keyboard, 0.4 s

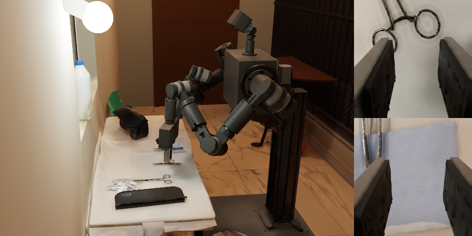R -32 718 1851, -36 93 -4, -11 0 99, 26. L -39 734 1517, -6 100 1, 25 1 97, 23. Camera 833, 0 34 94, 100 0 0

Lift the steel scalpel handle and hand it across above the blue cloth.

R> x1 L> a16 r12 w86 q12 j7 x1
